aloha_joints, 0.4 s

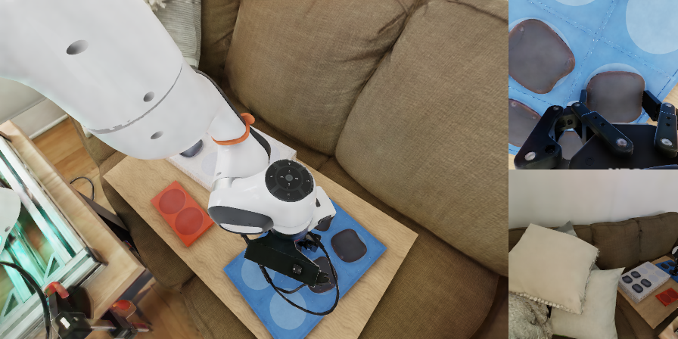R joints -41 69 -2 -98 9 167 -73, 416 -408 207, 1 -1 -100, -36 93 -1, 74. Camera 278 -518 880, 30 42 -86, 70 -71 -11
[-0.723, 1.201, -0.031, -1.704, 0.163, 2.923, -1.267, 0.84]

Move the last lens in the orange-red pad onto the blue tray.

[-0.725, 1.200, -0.032, -1.704, 0.164, 2.919, -1.269, 0.39]
